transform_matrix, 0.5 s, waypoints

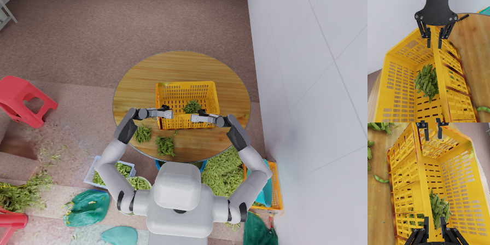R 586 -51 248, 54 57 -62, 78 -5 63, 18. L 590 124 255, 55 -57 -61, -77 -5 -64, 18. Camera -107 -1 1309, 51 2 -86, 9 -100 2
right matrix: -0.325 0.778 0.538 0.586 0.820 -0.052 0.570 -0.051 0.471 0.627 -0.621 0.248; gripper: 0.018
left matrix: -0.335 -0.769 0.545 0.590 -0.817 -0.052 -0.575 0.124 0.470 -0.637 -0.610 0.255; gripper: 0.018

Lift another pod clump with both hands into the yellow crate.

right matrix: -0.165 0.924 0.345 0.473 0.818 -0.066 0.571 0.012 0.550 0.376 -0.745 0.184
left matrix: -0.165 -0.923 0.349 0.474 -0.817 -0.070 -0.572 0.211 0.552 -0.379 -0.743 0.186
